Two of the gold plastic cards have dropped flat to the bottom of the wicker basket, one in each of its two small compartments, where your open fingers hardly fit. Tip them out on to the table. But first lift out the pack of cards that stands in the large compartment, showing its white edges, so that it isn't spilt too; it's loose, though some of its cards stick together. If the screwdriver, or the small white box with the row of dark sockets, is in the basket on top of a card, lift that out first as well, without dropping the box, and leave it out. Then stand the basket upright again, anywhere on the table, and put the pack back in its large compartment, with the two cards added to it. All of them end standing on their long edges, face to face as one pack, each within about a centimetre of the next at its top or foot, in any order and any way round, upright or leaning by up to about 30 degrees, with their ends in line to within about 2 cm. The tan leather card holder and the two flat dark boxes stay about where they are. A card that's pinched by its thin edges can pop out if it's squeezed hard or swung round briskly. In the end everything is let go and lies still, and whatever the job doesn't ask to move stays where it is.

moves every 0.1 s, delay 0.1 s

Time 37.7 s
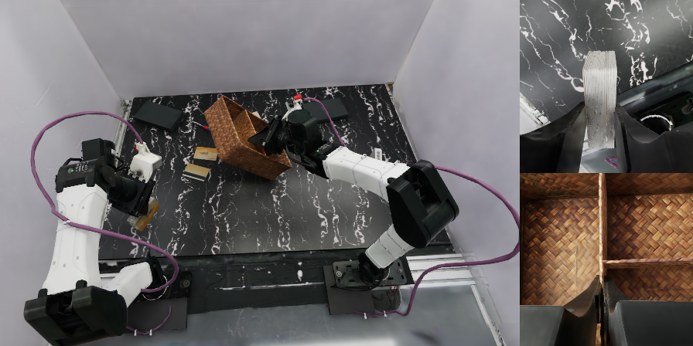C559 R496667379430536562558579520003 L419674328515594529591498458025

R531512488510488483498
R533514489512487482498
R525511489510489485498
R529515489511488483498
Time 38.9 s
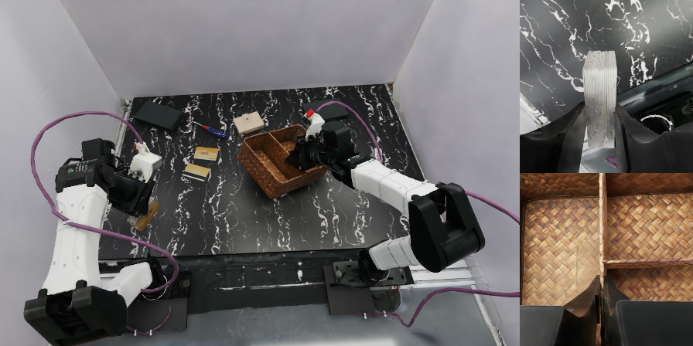C559 R522682372434551555575540553003 L419674328515594529591498458025

R517537498522490476498
R514535504525493476498
R509526509521496482498
R502519511517497488498
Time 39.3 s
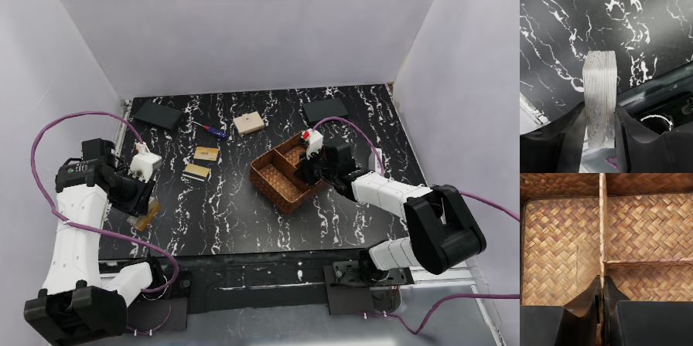C559 R528696368440556557575514565003 L419674328515594529591498458025

R500514512512498493498
R499513511509499496498
R499510507506499497498
R499508505504499497498
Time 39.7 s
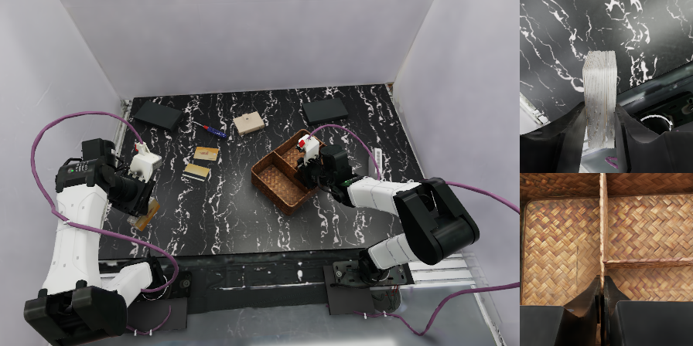C559 R528699370441553561574506566003 L419674328515594529591498458025

R500507502502500497534
R500507501502500496534
R500508500501500496529
R503515495497500495500
